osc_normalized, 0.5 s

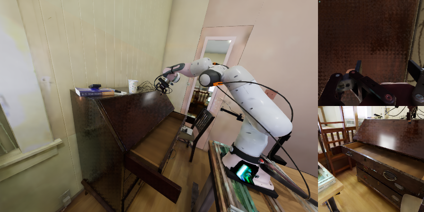R 751 -414 244, 48 -3 -88, 87 -3 48, 86. Camera 348 584 438, 32 -89 -32, -91 -39 16

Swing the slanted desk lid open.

[0.054, -0.001, 0.017, 0.000, 0.000, 0.000, -0.95]
